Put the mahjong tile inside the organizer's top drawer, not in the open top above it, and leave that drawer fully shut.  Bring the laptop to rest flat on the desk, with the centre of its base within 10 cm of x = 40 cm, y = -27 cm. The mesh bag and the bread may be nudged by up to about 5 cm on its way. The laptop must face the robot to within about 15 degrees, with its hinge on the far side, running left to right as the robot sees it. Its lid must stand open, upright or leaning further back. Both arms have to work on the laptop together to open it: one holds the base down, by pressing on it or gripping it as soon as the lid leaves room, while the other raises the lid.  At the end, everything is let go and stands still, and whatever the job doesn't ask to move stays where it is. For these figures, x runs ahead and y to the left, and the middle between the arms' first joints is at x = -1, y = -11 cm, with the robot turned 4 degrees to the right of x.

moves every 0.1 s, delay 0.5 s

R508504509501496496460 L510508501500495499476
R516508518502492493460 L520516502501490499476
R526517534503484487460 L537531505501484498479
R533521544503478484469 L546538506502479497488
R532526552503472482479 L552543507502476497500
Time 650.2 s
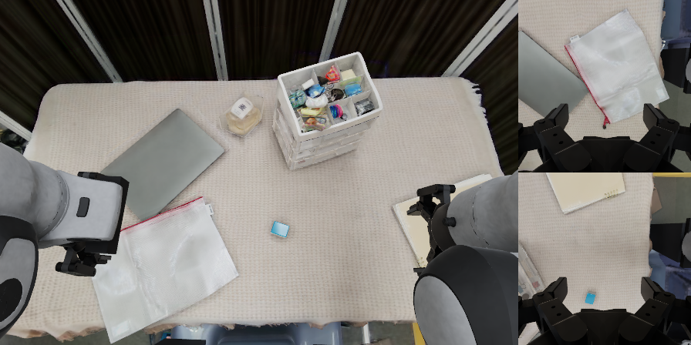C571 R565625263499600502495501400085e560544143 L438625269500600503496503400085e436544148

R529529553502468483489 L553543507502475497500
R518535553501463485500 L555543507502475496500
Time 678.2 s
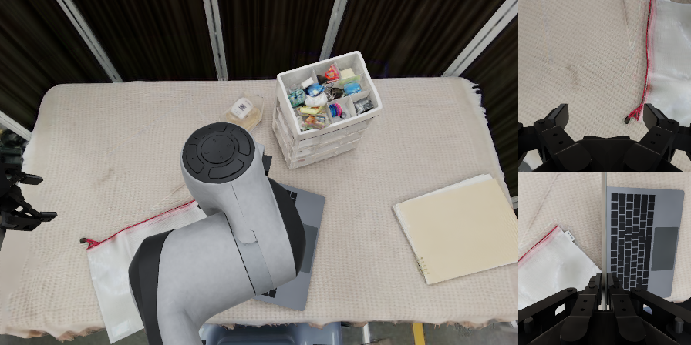C571 R493646279498600501594503465006e540538177 L385659291529594518553500415085e429537200

R530505530496531498494
R535504530496532498494
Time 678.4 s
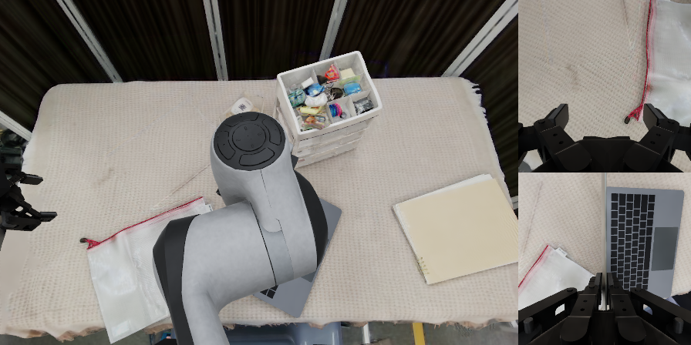C571 R500646283498600501585503447006e540538178 L385659291529594518553500415085e429537200

R538505527495531498494
R538507522494529499494
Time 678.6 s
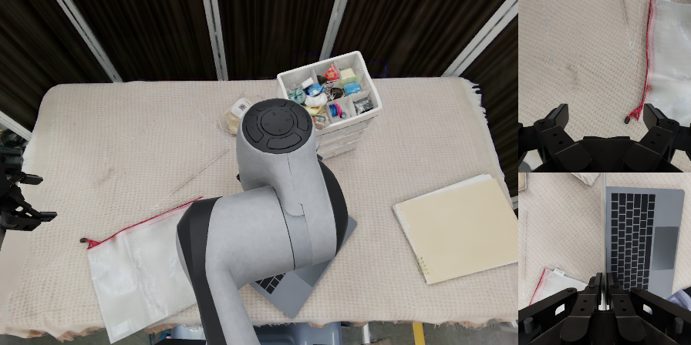C571 R508648287501600500571500429006e541538182 L385659291529594518553500415085e429537200

R536507519494526500494
R526507513495520499494e526509523
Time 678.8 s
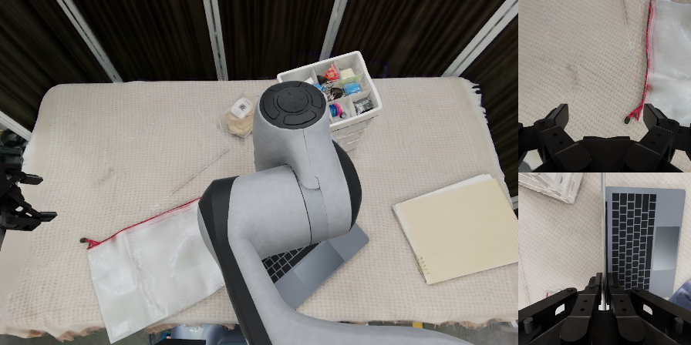C571 R514649293502600497553497415006e546538190 L385659291529594518553500415085e429537200

R518507509494515499494e517509519
R506504504496507499494
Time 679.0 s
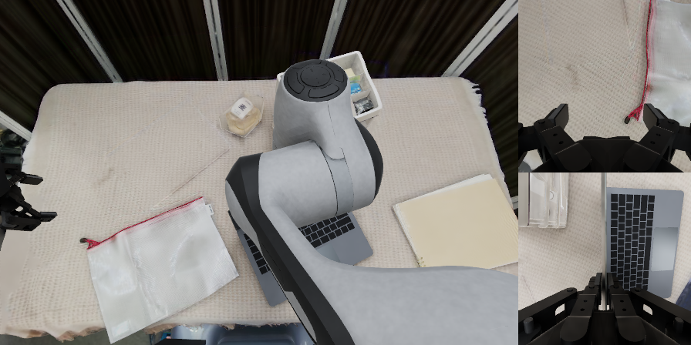C571 R522650299502600494531494405006e555538199 L385659291529594518553500415085e429537200

R501500504
R498497502
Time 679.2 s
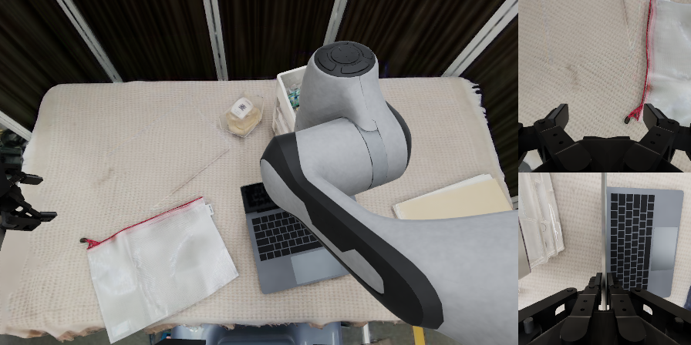C571 R529652302501600491517491402006e563539204 L385659291529594518553500415085e429537200

R499497501
R500498501
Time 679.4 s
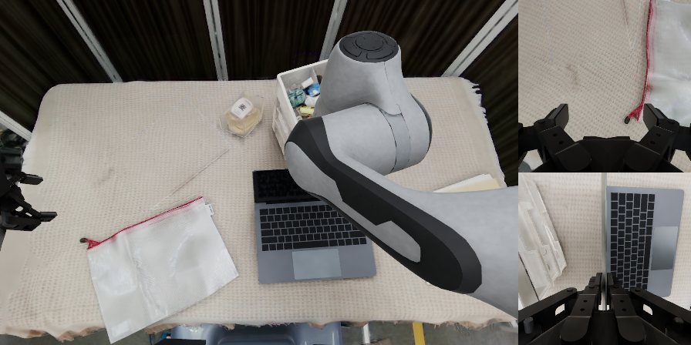C571 R535654304500599487502487401006e569541210 L385659291529594518553500415085e429537200

hold
hold
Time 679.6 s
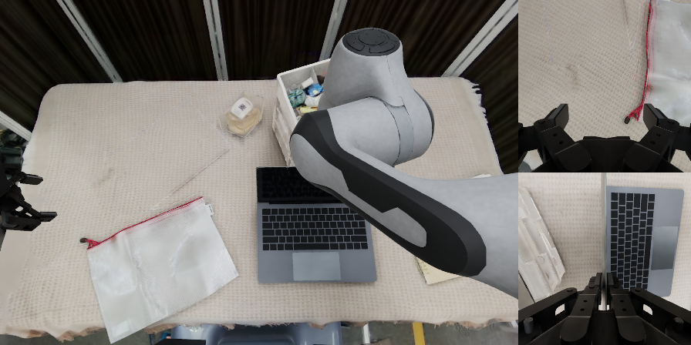C571 R536655305500599485500485401006e570542211 L385659291529594518553500415085e429537200

hold
hold
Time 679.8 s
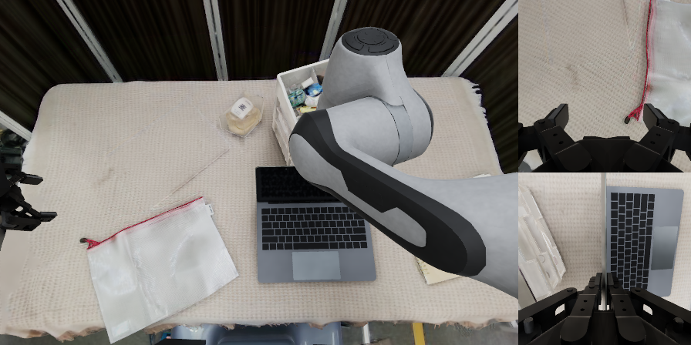C571 R535655305500599485501485401006e570542211 L385659291529594518553500415085e429537200

hold
hold
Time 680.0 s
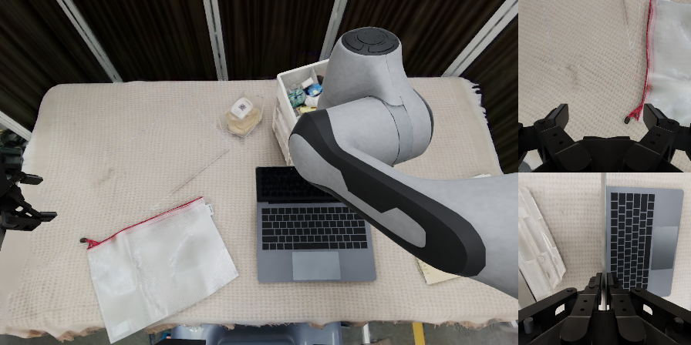C571 R535654305500599485500485401006e570542211 L385659291529594518553500415085e429537200

R499504504497500500494
R499507507495500501494
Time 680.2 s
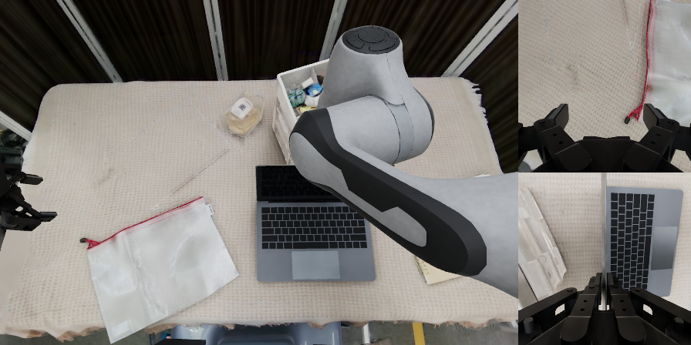C571 R535654306500599485500485401006e570542211 L385659291529594518553500415085e429537200

R500508506496500501494
R501505502
R500501498500499499526
R500502497500499499526
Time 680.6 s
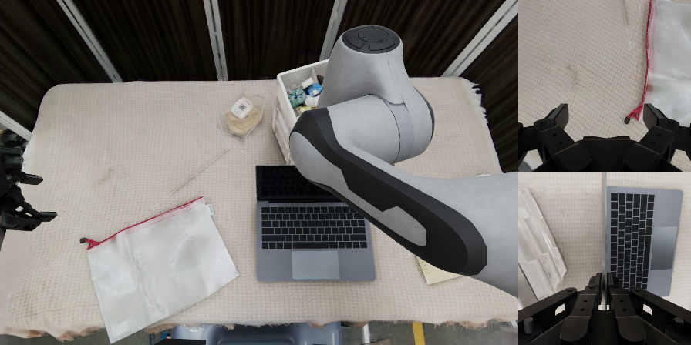C571 R535654306500599485500485401006e571543213 L385659291529594518553500415085e429537200

R501502497500500499524
R502503497500499499515
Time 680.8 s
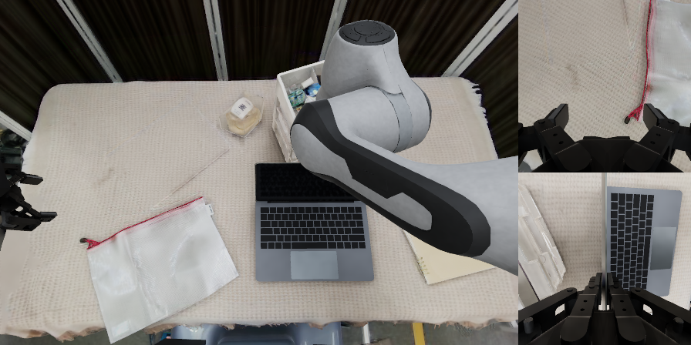C571 R535656308498598481499481402006e574545216 L385659291529594518553500415085e429537200

R502494499500499500505
R502486501
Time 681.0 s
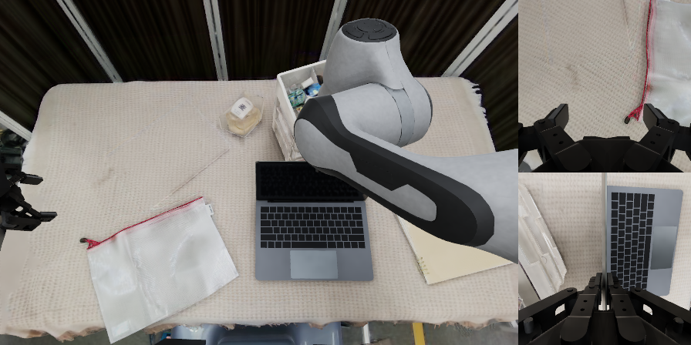C571 R535656308499598481499481402008e574545217 L385659291529594518553500415085e429537200

R503470500500500500540
R503461496500499500540
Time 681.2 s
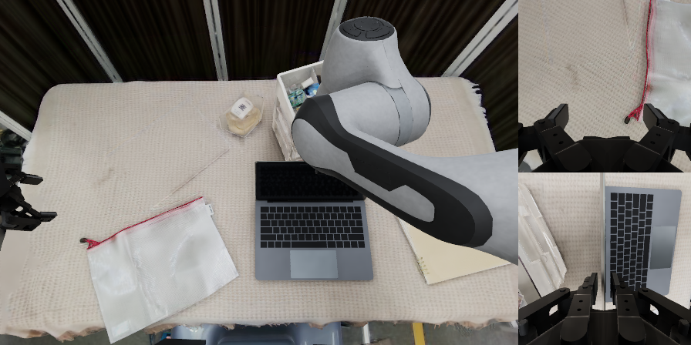C571 R535656308499598481499481402027e574545217 L385659291529594518553500415085e429537200

R508460471500499500540
R514465452499500500540
